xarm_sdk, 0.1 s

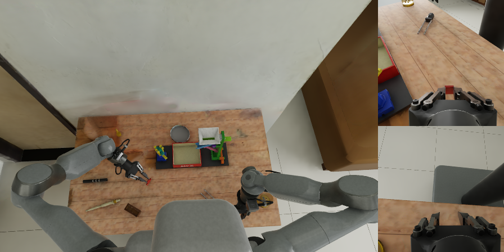R 148 -252 51, -37 8 -93, -8 99 12, 39. L 349 178 55, -38 -62 -69, -85 52 0, 17. Camera 48 -18 1272, 44 -2 -90, -4 -100 0
right.set_servo_cartesian([148.3, -252.4, 51.0, 172.7, -20.9, -172.5])
right.set_gripper_position(370)
left.set_servo_cartesian([349.1, 177.8, 55.3, 179.9, -46.5, -121.5])
left.set_gripper_position(164)

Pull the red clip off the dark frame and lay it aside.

right.set_servo_cartesian([159.8, -257.3, 49.0, 175.3, -21.1, -166.2])
right.set_gripper_position(381)
left.set_servo_cartesian([346.5, 191.6, 55.5, 179.9, -46.5, -121.2])
left.set_gripper_position(0)
